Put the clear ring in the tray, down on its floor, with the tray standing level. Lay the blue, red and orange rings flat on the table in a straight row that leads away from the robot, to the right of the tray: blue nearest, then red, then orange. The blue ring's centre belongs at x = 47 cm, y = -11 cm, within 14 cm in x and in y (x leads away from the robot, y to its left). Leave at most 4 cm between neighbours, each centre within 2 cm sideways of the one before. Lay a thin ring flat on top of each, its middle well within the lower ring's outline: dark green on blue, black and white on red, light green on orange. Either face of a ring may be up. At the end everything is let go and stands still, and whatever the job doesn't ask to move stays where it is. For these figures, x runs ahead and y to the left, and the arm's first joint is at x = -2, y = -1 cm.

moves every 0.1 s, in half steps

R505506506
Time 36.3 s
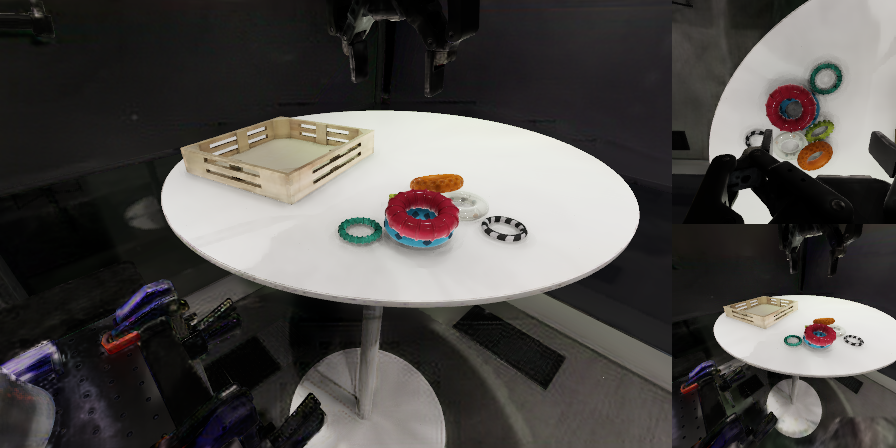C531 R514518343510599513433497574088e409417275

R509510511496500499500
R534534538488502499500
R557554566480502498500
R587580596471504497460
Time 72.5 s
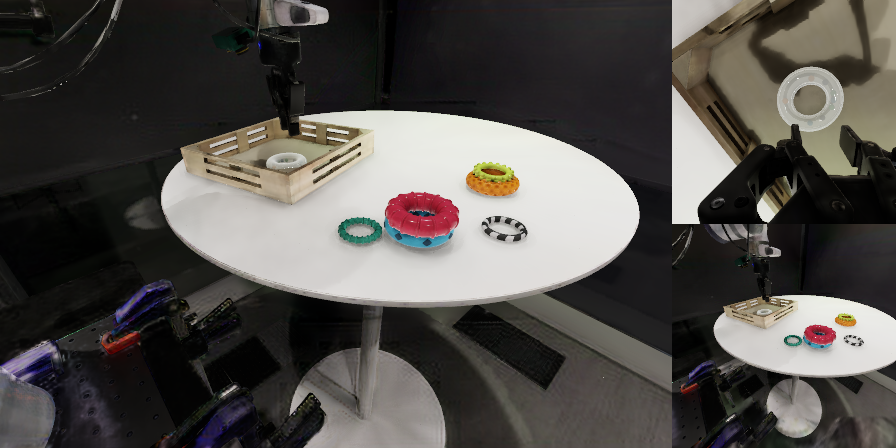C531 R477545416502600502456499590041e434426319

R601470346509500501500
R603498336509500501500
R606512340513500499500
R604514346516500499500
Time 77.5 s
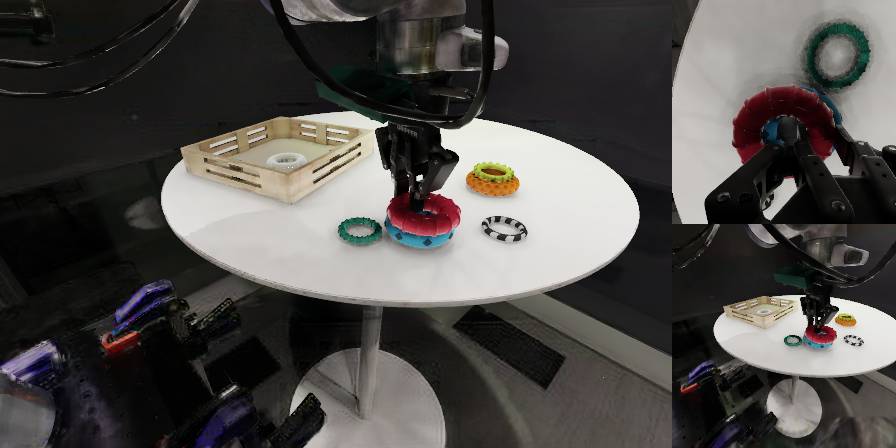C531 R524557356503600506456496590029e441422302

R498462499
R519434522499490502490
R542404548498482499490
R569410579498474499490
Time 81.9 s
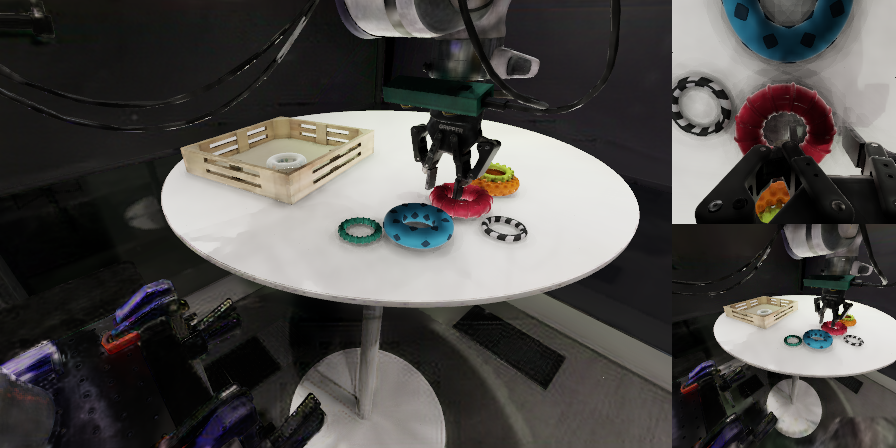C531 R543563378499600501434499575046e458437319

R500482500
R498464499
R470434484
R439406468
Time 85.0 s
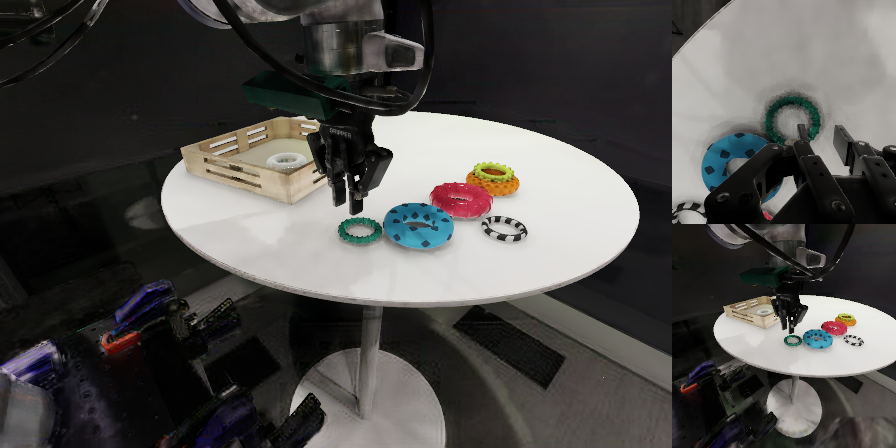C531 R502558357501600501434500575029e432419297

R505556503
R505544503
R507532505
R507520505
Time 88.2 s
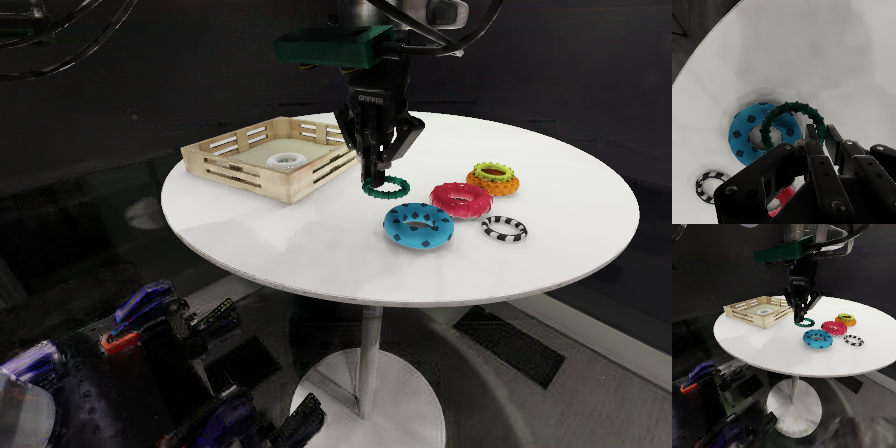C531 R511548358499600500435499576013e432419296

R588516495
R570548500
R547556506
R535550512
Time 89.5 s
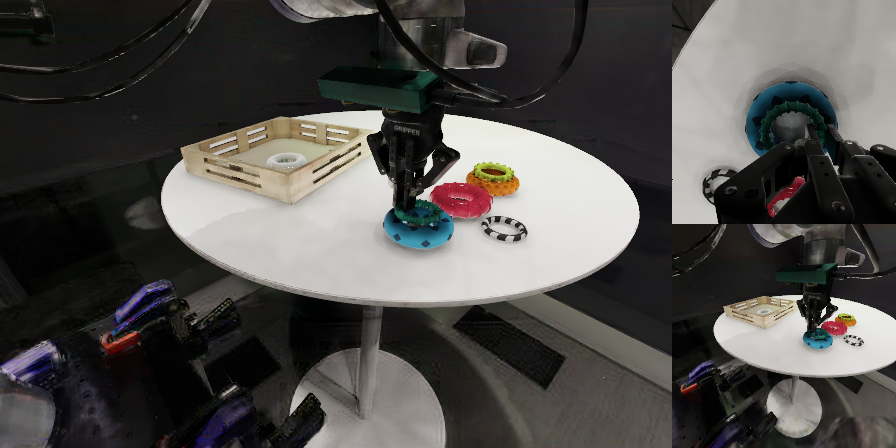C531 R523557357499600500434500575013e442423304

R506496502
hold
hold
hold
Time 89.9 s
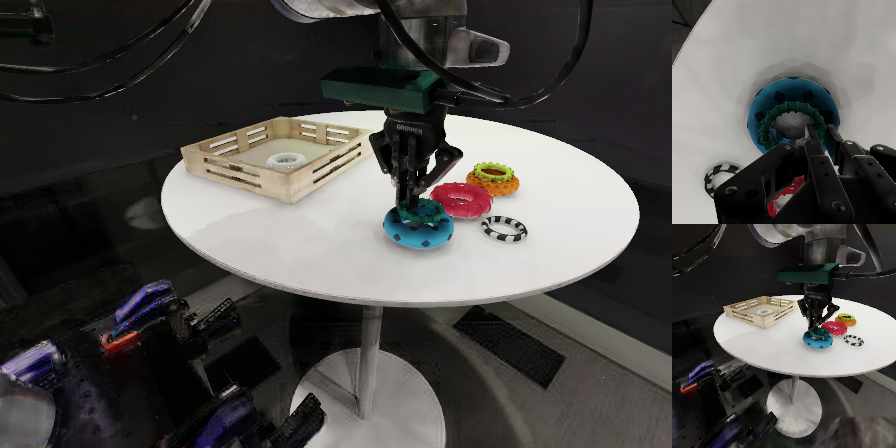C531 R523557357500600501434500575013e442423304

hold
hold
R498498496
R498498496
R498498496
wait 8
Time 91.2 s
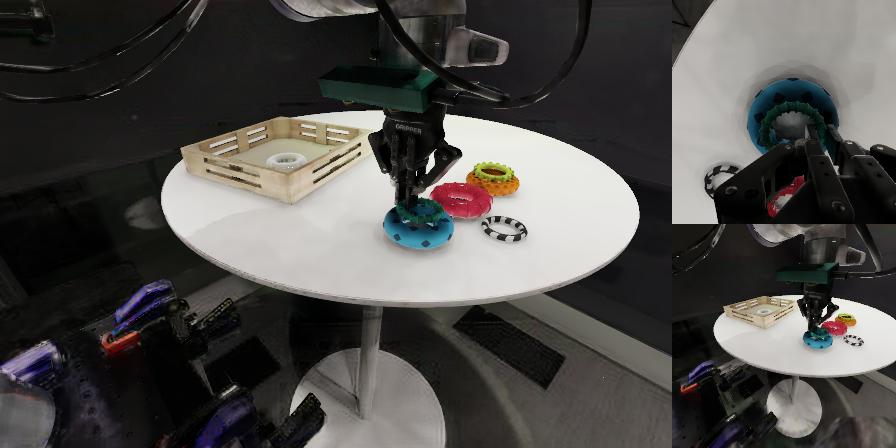C531 R523557357500600501434499575013e442423304

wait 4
R503504502
R504510505
R504510505500500500517
R504510505500500500517
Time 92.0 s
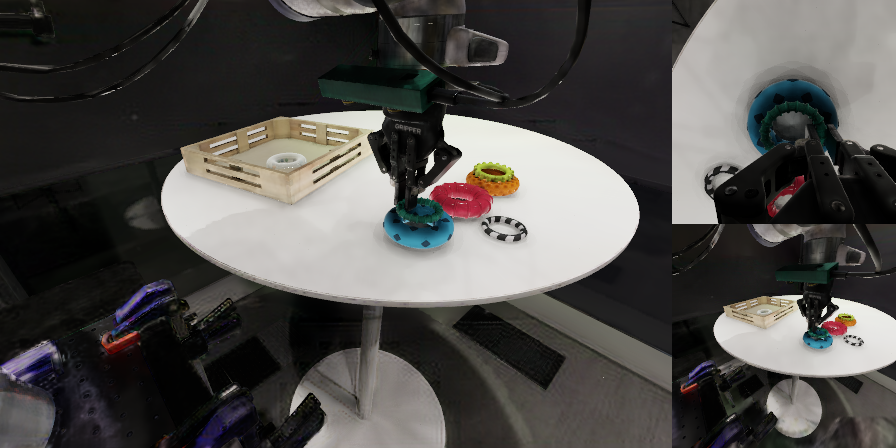C531 R523557357500600501434499575018e442423304

R504508505500500500517
R504504505500500500507
R507486505
R507468505
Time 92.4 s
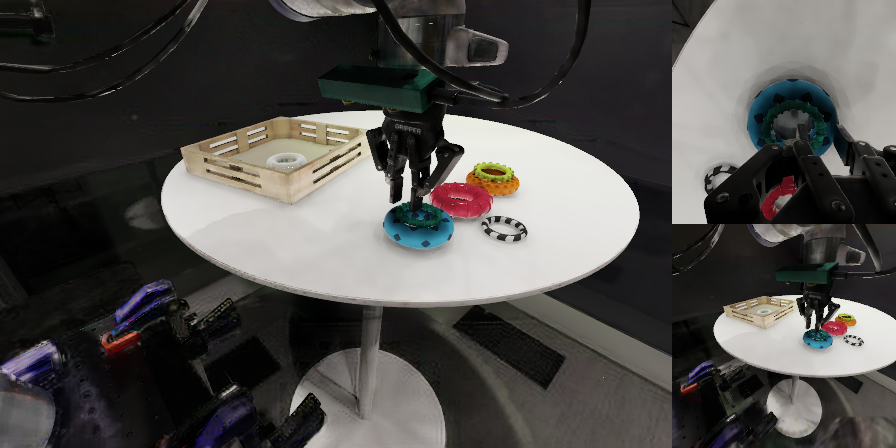C531 R523556357500600501434499575030e442423303

R536444498
R561422489
R600438474
R630464463
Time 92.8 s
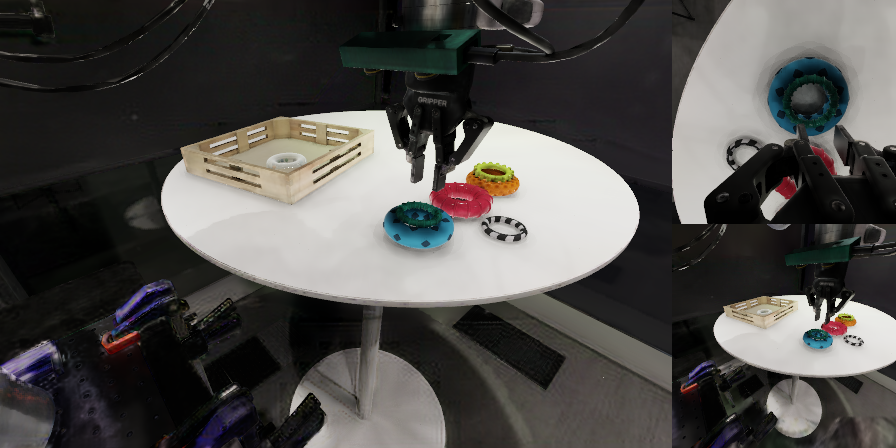C531 R530549356502600502434500575030e441422302

R646508460
R655546466497500505500
R644566478497500508500
R632570489497500508500
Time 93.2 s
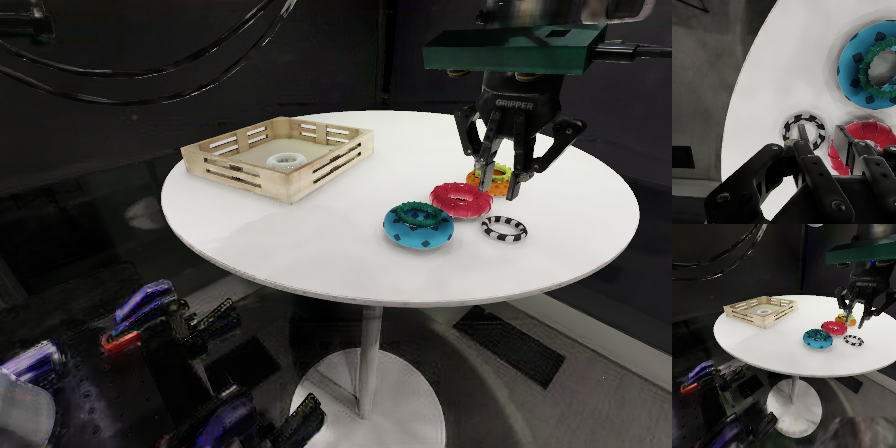C531 R550548348504600501434501575030e451427304

R597554501497500508500
R566536509500500507500
R536518515500500507500
R518508517501500506500
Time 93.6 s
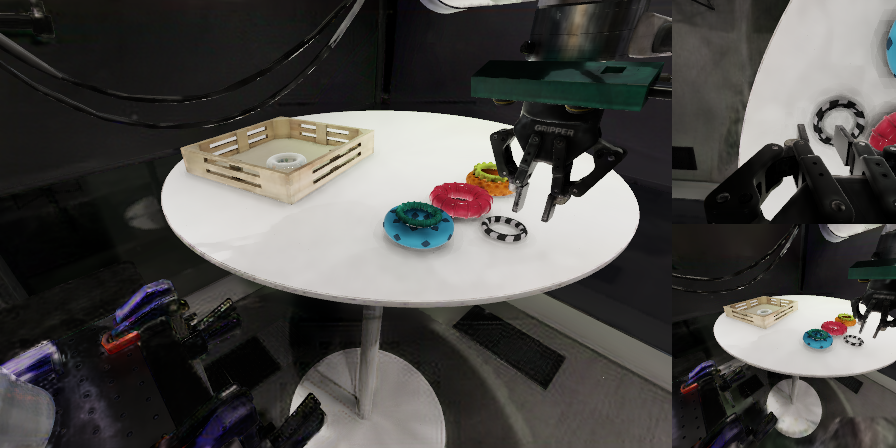C531 R562555346503600500434502575030e461434309

R507502515501500506500
R503502514501502506500
R499504512503502507500
R499506512503502507500
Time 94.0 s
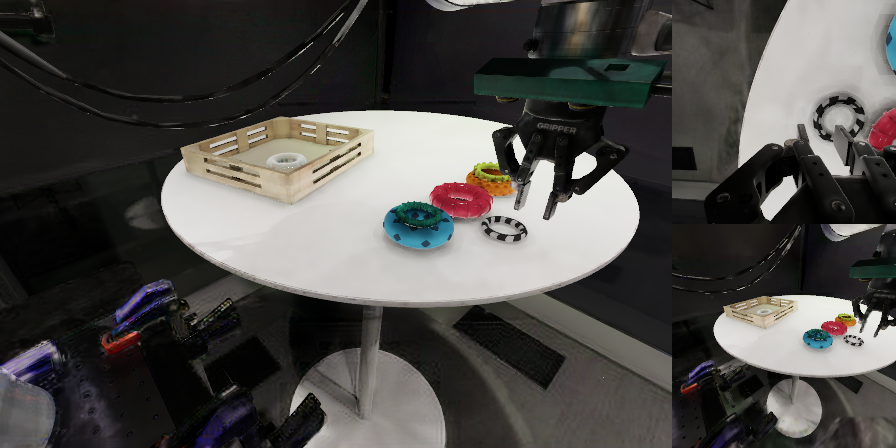C531 R563555347502600500434501575030e461435309

R500506510
R503506507
R502504504
hold
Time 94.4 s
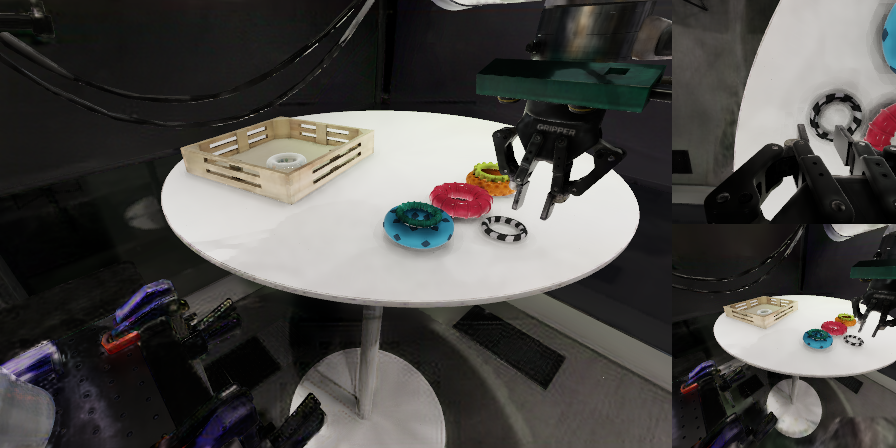C531 R563556348500600501434499575030e462436310

hold
hold
hold
hold
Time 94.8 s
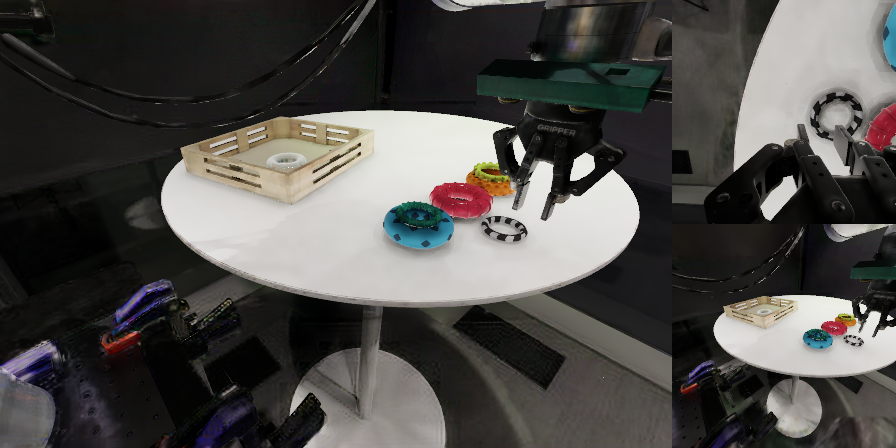C531 R563556348500600501434499575030e462436310

R498508499
R497518498
R497536498
R498550499
R500552500
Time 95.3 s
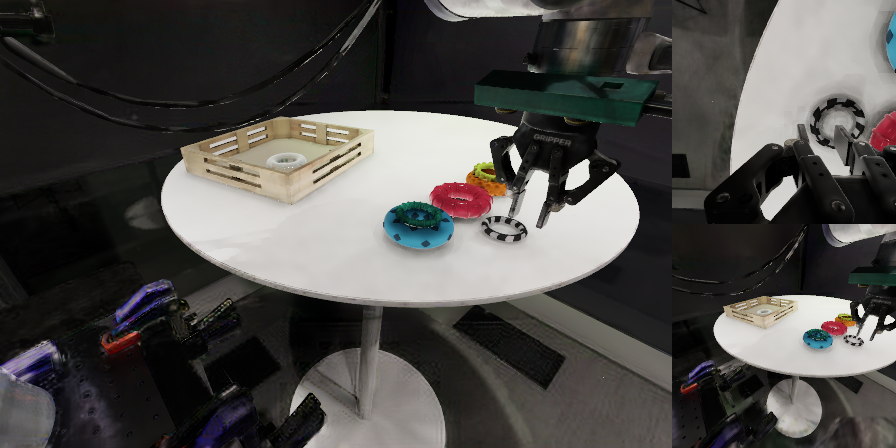C531 R562558348499600501434499575030e463437311

R504550501
R504536501
R505524503
R505512503
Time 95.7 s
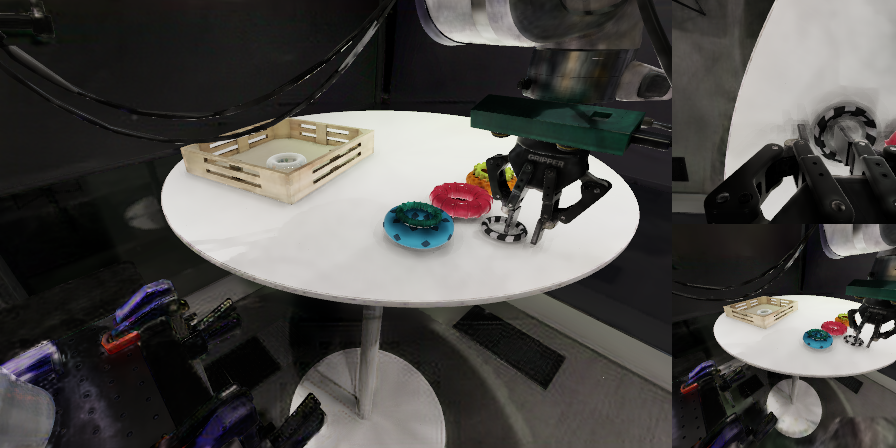C531 R562565347498600500434499575030e466439312

R505506503
R505504503
R505504503
R502504501502500497471
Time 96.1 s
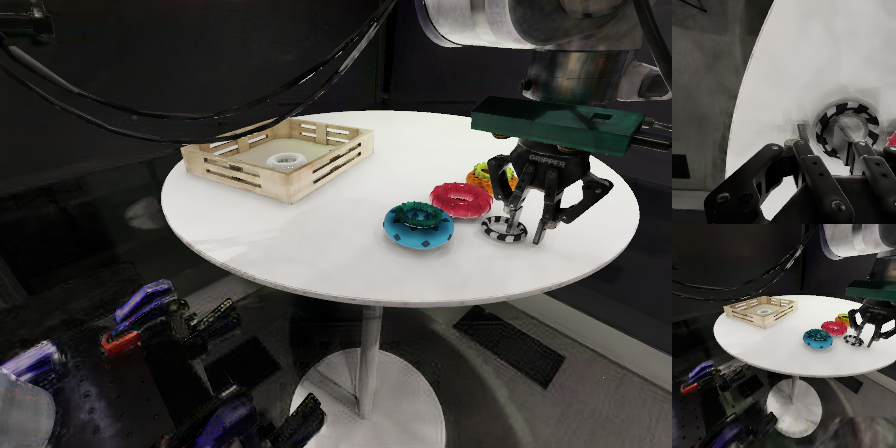C531 R563565348500600500434499575028e466439312

R497504501501500498471
R497502501500500500475
R497500501500500500485
R497500501500500500490
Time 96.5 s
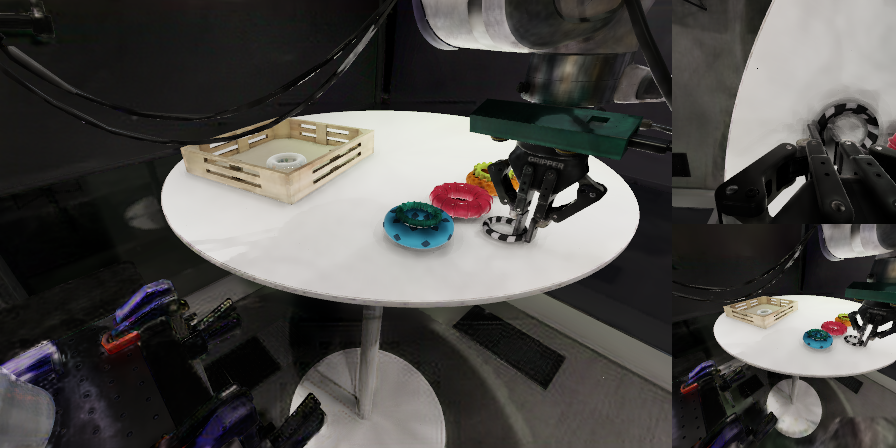C531 R563565348500600501434500575011e466439312

R498500499500500500490
R497500498500500500490
hold
hold
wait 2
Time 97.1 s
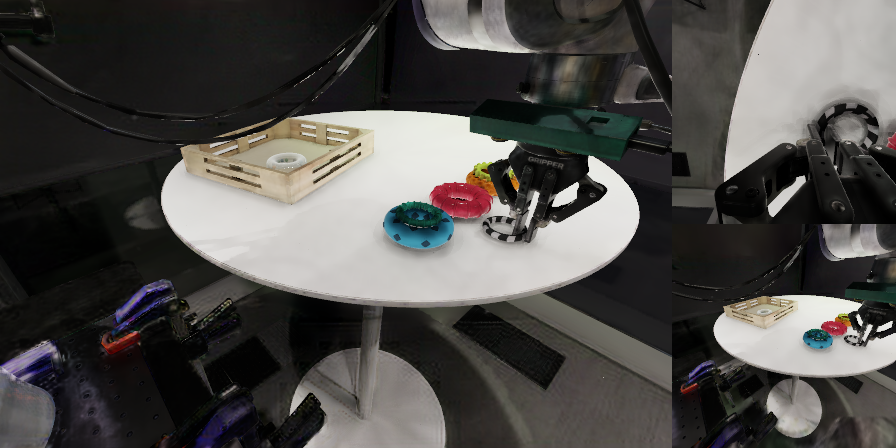C531 R563565348500600501434499575011e466439312

hold
hold
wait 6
R501488498
R501476498
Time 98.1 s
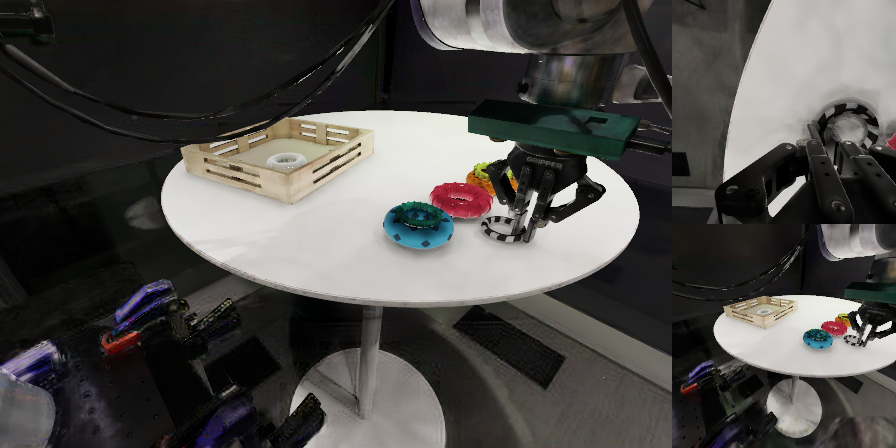C531 R563565348500600501434500575011e465439312

R500454500
R499432502
R487418525
R474412548
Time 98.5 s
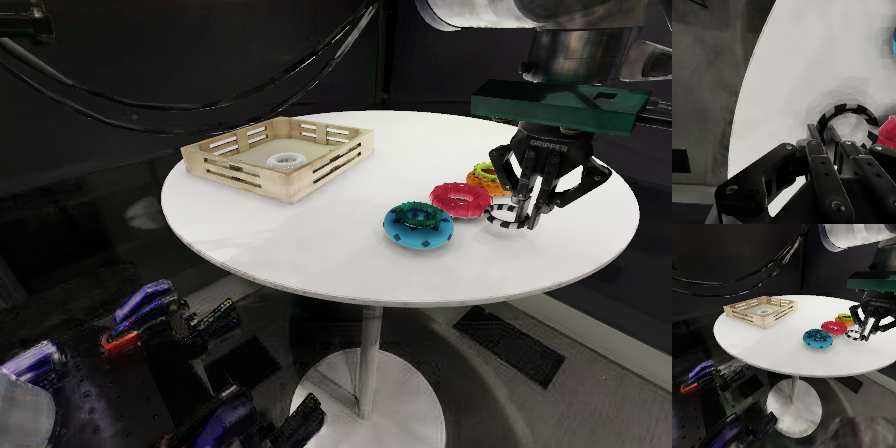C531 R562559349501600501433500575011e463436311

R462418576
R453426594
R455454590
R462478580
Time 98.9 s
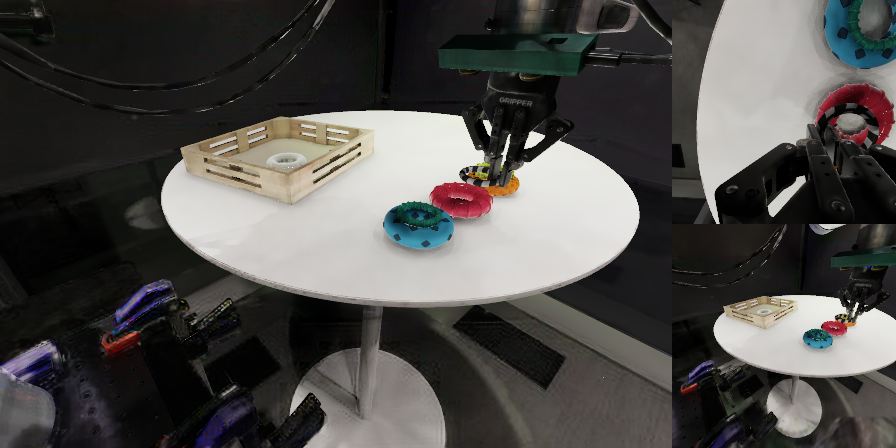C531 R556550360501600502433499574011e458433311

R478510550
R493532524
R504542508
R514544505
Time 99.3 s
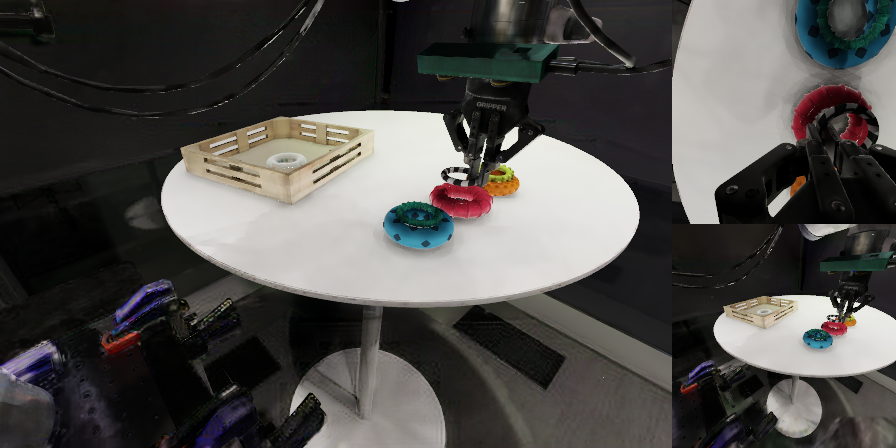C531 R551554366499600501433499574011e458434314

R517532507
R519520508
R519508508
R519500508
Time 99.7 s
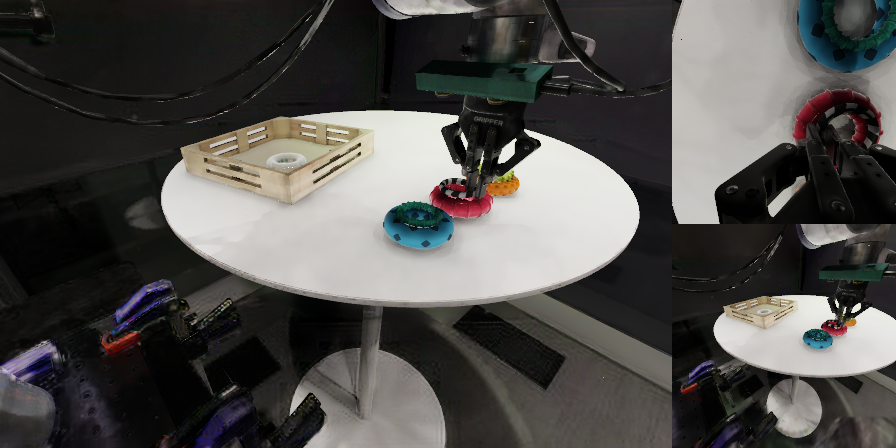C531 R551557366499600500433499574011e459435315

R519498508
R519498508
R516498509
R514498507
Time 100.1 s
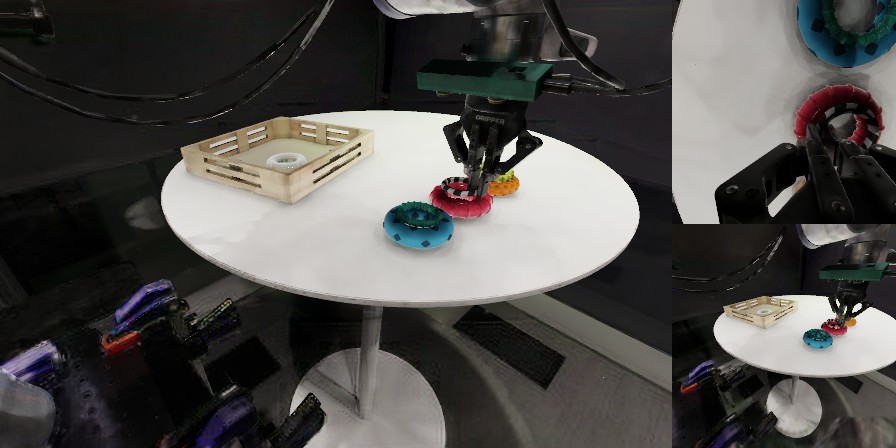C531 R552557366500600501434499575011e459435315

R511500505
R508502503
hold
hold
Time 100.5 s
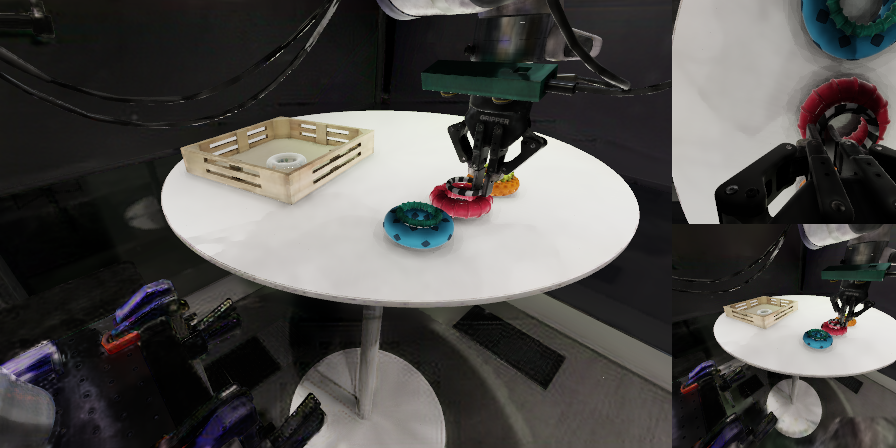C531 R554557367501600501434500575011e460436315

R496500502
R494498501
R494498501
R496498499
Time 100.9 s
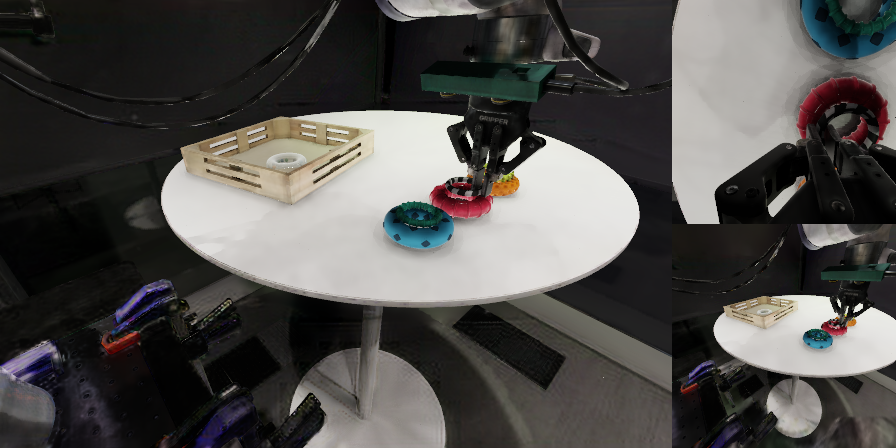C531 R554557367501600501434500575011e460436316

R496498499
R497498498
R496498499
R496498499
R496498499
R496498499
R496498499
R496498499
R496498499
R497498498
hold
R498502499
R500506500
R500506500500500500518
R500506500500500500518
R500504500500500500517
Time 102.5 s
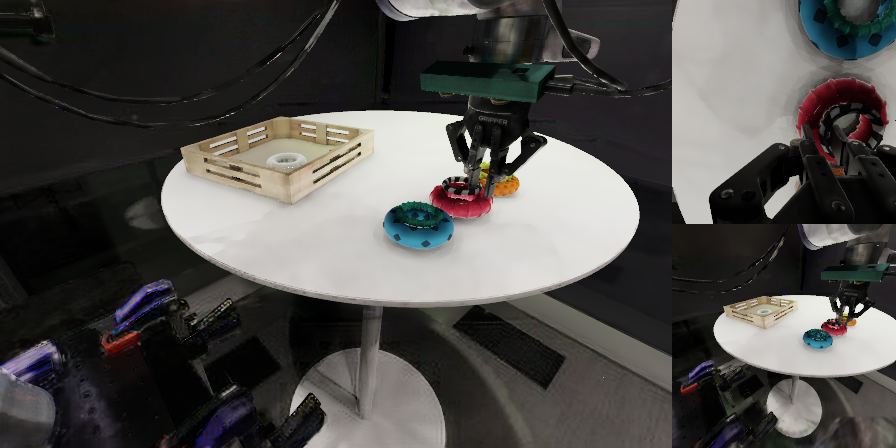C531 R553557367500600501434500575021e460436316

R500502500500498500508
R499484502
R499468502
R487406515
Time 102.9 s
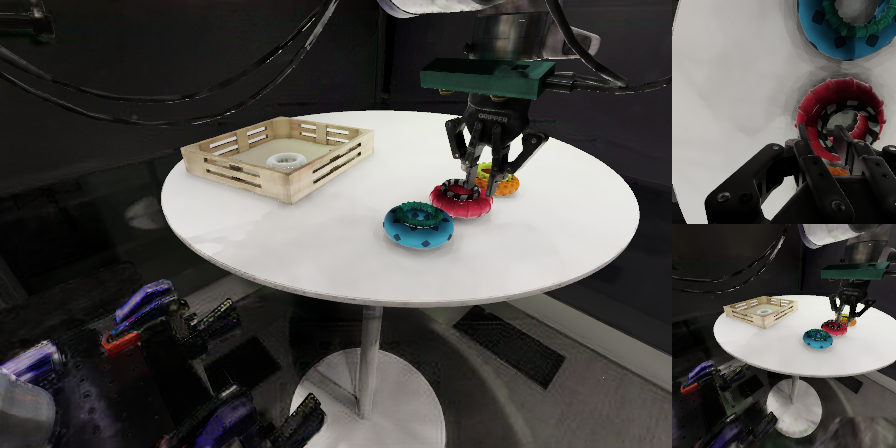C531 R553556367500600501434499575029e459435315

R477350526
R459300545501500498540
R445272555499500497540
R439294557498500496540
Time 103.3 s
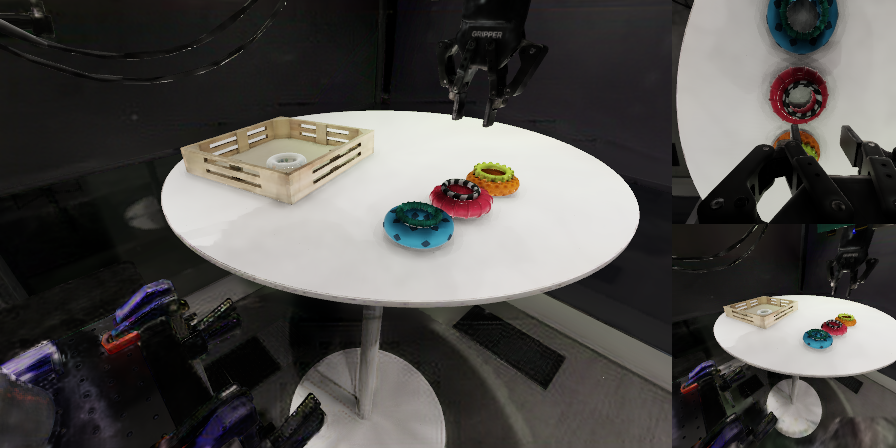C531 R547528375499600503434497575046e450429311

R439326557495500497540
R450374551493500495536
R462408544493502495527
R484446527493502495517
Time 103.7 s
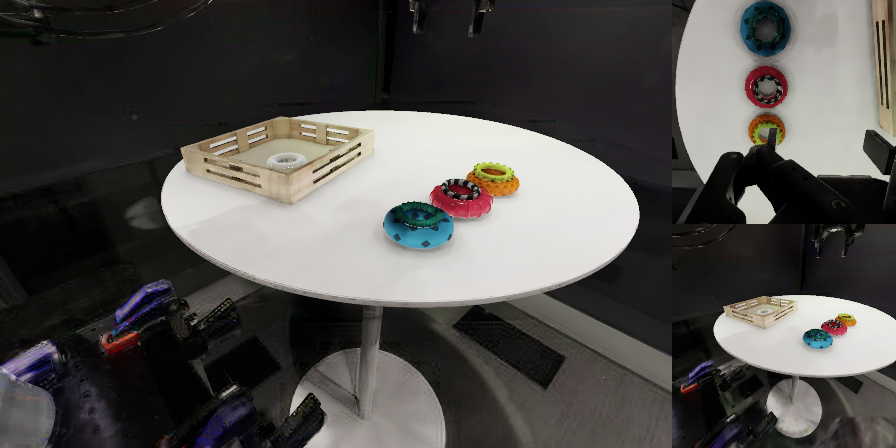C531 R536506384499600503434497575084e443424308

R499470516493502495507
R511490502493502495500
R516498499493502495500
R517502497493500495500
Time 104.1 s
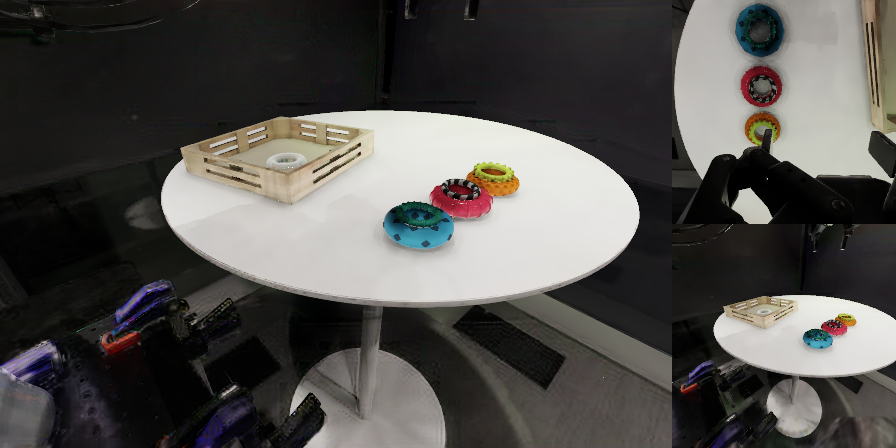C531 R534503386499600503434497575087e442424308

R517502497495500497500
R517502497495500497500
R518502498495500497500
R517502500
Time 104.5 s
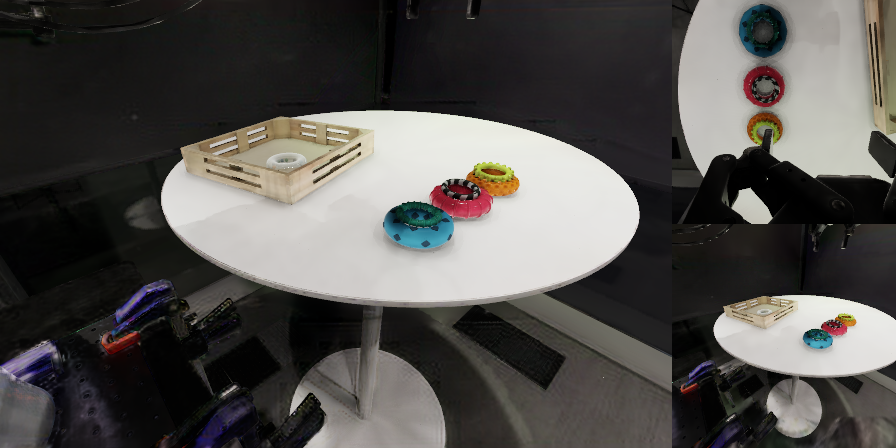C531 R535503385499600502434498575087e442424308

R513504502
R509504501
R504502501
hold
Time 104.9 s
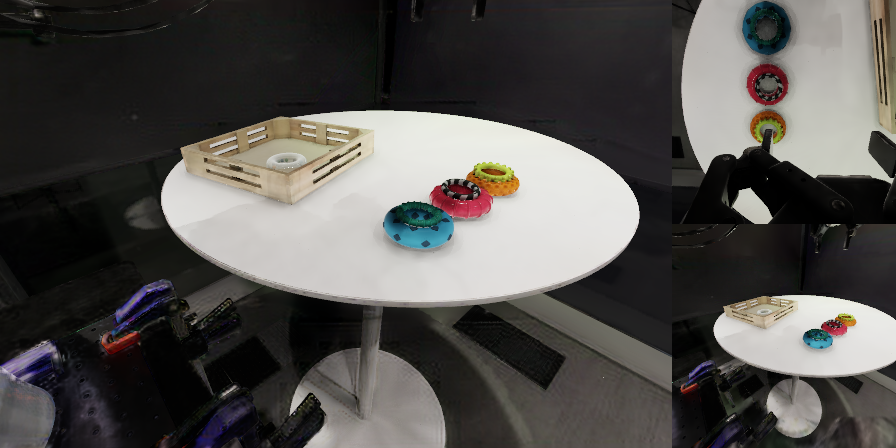C531 R537503385500600501434500575087e443425309

hold
R497498501
hold
hold
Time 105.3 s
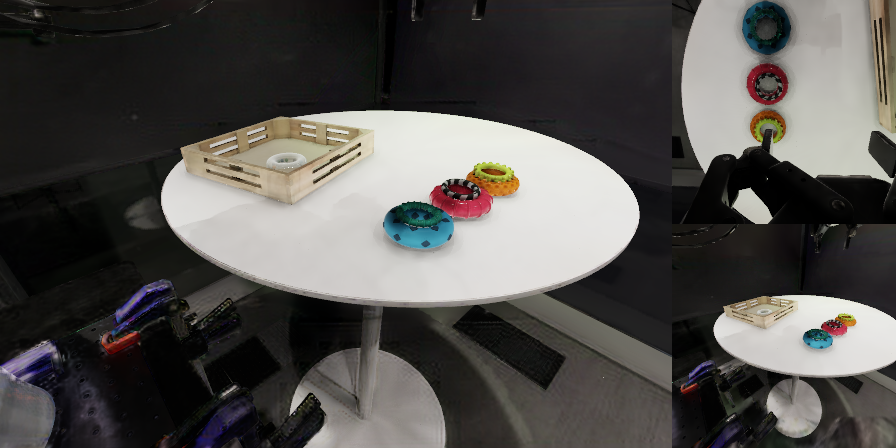C531 R537503386500600501434500575087e444425309

hold
hold
hold
hold
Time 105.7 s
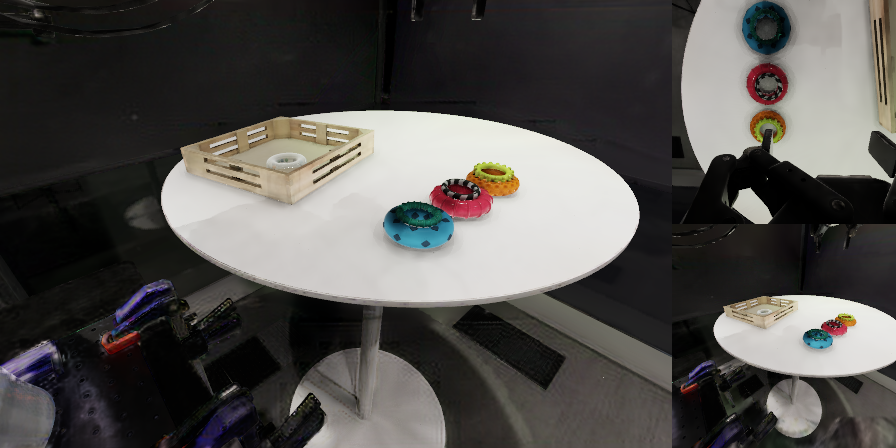C531 R537503386500600501434500575087e444425309

hold
hold
hold
hold
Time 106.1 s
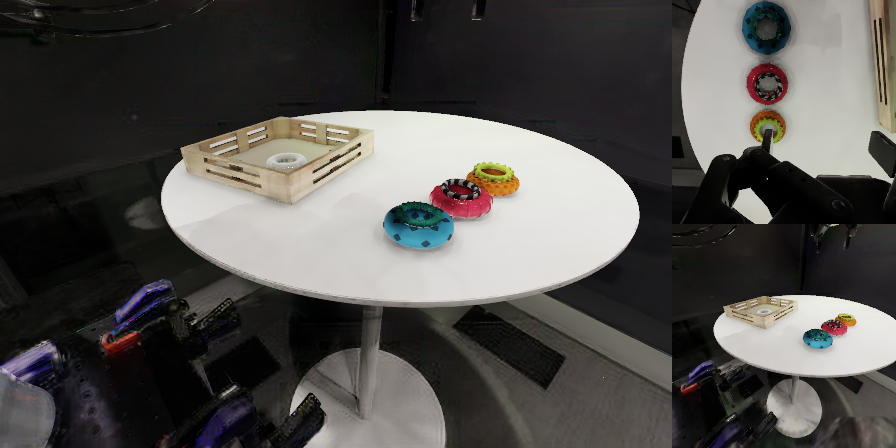C531 R537503386500600501434500575087e444425309

hold
hold
hold
hold
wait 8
done
